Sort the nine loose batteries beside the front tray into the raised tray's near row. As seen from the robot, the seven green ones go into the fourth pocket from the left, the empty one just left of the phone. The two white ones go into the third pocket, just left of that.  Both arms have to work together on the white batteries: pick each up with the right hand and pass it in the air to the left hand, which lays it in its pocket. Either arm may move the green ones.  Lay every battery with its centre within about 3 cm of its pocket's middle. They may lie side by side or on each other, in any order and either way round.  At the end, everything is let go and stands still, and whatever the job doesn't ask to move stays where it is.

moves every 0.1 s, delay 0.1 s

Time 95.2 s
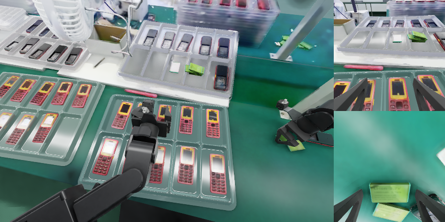C561 R606633299499600500587500549080e638528255 L488607317516526595599500483070e417603235

R499501500500499499460
R497500499500499500460
R498499500500499500460
R498499499500499500460
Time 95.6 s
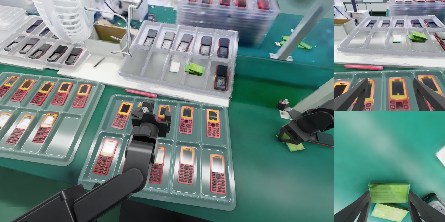C561 R607633299500600500587500549055e638528255 L488607317516526595599500483070e417603235

R497499500500499501460
R496491498
R496484497
R487466501
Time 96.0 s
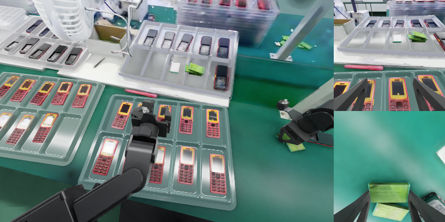C561 R607633298500600499587500549055e638528255 L488607317516526595599500483070e417603235

R480449507
R462446527506494502490
R449453537507489503490
R441463545507485504490
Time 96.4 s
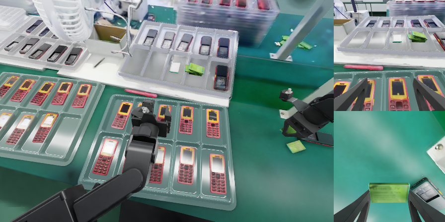C561 R599618300501600498586500551055e638523253 L488607317516526595599500483070e417603235

R439468549508483504490
R444473551508483503490
R447477552508482503490
R451480555509482502490
